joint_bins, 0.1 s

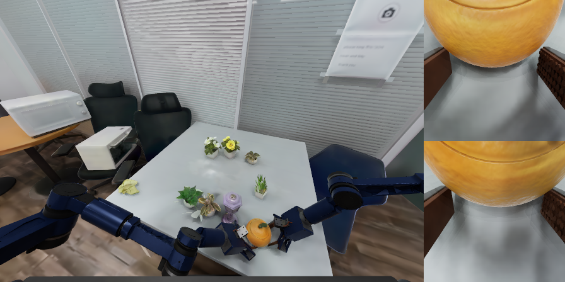R joints -29 17 -123 84 32 -20, 285 -238 22, 9 42 -91, 98 -22 0, 65. L joints 31 91 -93 -15 47 -62, 276 -151 20, 28 -63 -72, -92 -40 0, 67. Torso joints 30. Base. Camera 14 -1 668, 83 0 -55, 0 -100 0

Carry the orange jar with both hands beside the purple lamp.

126 123 126 133 124 120 255 128 127 124 129 129 128 255 128 128 128 128
